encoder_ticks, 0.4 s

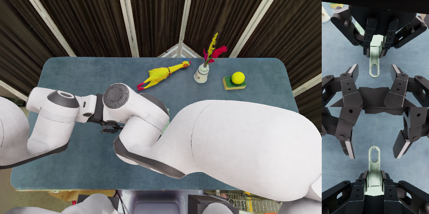R joints 6 11 39 -136 -24 146 -76, 371 110 126, 12 -4 -99, 99 9 12, 21. L joints -8 -3 18 -156 -63 124 102, 367 165 133, 5 -76 -65, -100 -7 0, 58. Camera 154 4 835, 38 2 -93, 7 -100 1
2121,2175,2487,502,1771,3705,1188,21,1962,2019,2250,276,1326,3455,3211,58

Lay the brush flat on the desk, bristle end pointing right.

2121,2175,2487,502,1771,3705,1188,0,1946,2039,2234,267,1277,3493,3234,58
